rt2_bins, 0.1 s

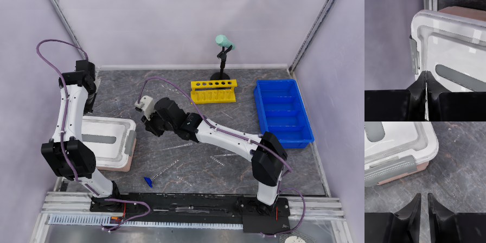R 258 162 206, 33 80 -50, 92 -40 -4, 11. L 299 437 233, 17 51 -84, -4 -85 -53, 0. Camera -154 -13 967, 50 4 -87, 3 -100 -4

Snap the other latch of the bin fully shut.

0 135 118 127 127 129 120 202 132 121 127 121 127 127 255
